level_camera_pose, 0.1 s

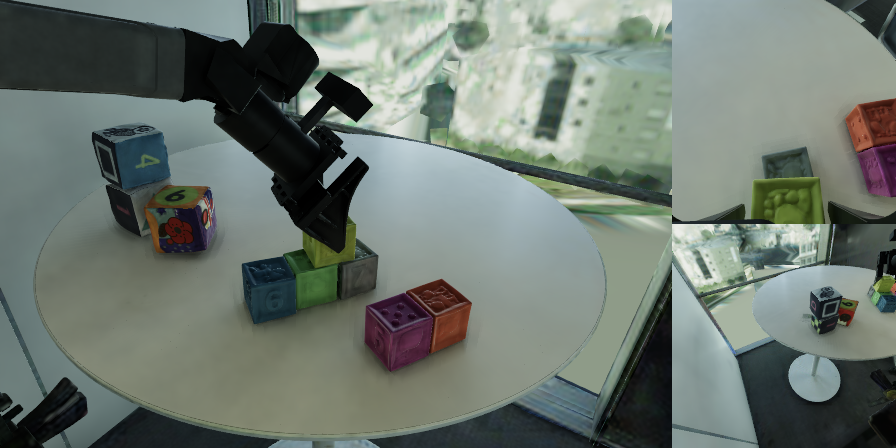R -8 282 488, 65 72 24, 35 0 -94, 73. Camera 374, 1 49 87, 100 -2 0
R498571372565572524535500406073

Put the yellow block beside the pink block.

hold
